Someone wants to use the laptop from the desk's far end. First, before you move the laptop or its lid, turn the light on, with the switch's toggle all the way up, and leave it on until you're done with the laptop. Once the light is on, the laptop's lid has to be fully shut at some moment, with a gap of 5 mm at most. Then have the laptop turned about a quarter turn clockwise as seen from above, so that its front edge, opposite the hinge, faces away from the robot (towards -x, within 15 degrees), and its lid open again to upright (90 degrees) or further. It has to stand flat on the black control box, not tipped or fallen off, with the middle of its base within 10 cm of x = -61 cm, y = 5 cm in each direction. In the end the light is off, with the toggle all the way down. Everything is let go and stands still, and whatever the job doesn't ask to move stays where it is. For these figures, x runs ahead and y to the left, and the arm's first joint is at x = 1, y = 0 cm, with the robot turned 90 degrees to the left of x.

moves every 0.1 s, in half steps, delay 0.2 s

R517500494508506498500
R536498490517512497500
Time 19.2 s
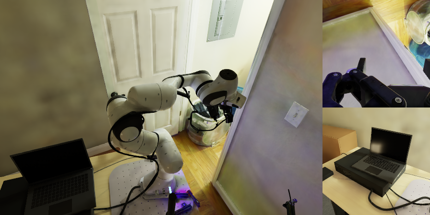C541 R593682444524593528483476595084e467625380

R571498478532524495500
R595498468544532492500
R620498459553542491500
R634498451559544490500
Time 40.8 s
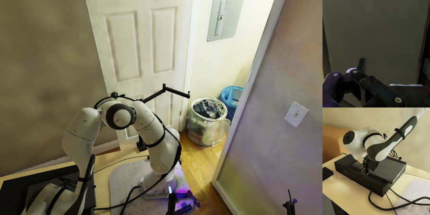C541 R378747342479584551529555422084e454633393

R480500513e482518516
R479496515
R482492516
R480490521
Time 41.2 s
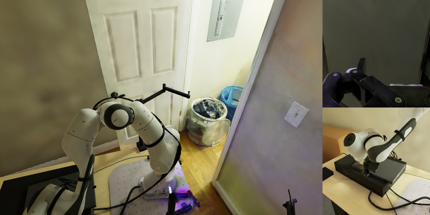C541 R378749343479584551530555422084e452635394

R480482524
R478476525
R477466528
R477458528
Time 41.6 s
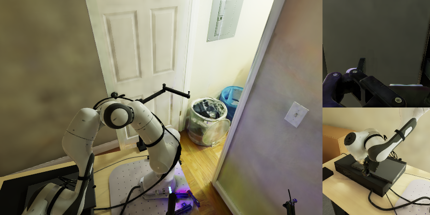C541 R378750343480584550529554421084e452636396

R477446531
R477436531
R475418536507500500500
R476406538507500500500
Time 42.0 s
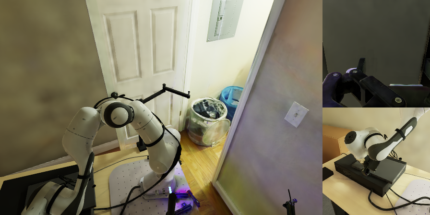C541 R377748344480585549529553420084e452635397

R475388543508500502500
R473374552508500502500
R469364561508500502500
R467360569510502501500
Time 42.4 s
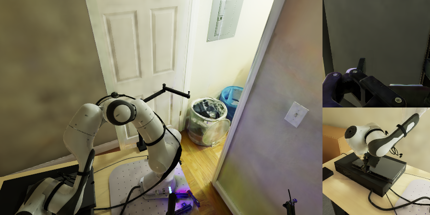C541 R377742344481586548530551420084e455633398

R465362580511502503500
R462366587511502503500
R460374595511502503500
R458380603510502501500
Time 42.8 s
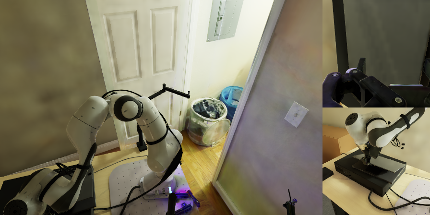C541 R376729347481586547530551419084e462627399

R460394607503502498500
R463406605500502496500
R466422598491500494500
R469434587488500491500
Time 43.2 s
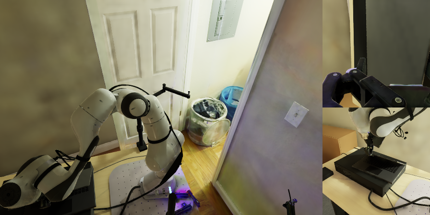C541 R372717356480586547529551419084e469623400

R471444579480498491460
R473452571478498490460e543482504
R474458565475498490461e536486509
R474460561473498491471
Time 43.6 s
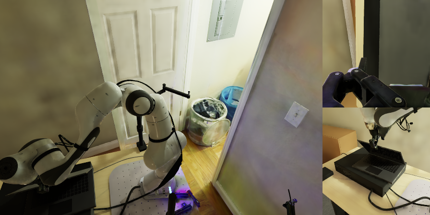C541 R369711365484589542530545416081e474620403

R478464544481498495460
R483466529489496497460
R488470515494496499460
R491472505497496499466
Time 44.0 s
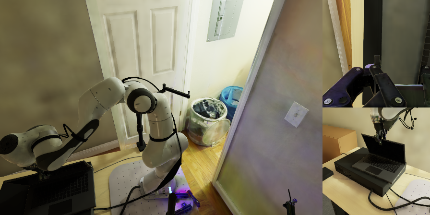C541 R366709374489595530532531411039e477619406

R492472502498496501476
R490472504498498501485
R490472506498498501494
R492474502499498503494
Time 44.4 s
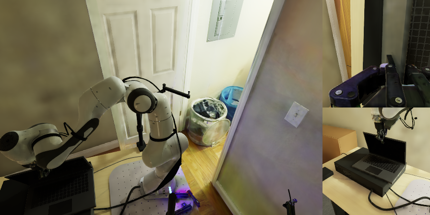C541 R366709375490595528533530410007e478619407

R491474501501498502494
R493476497
R493476497
R493478497
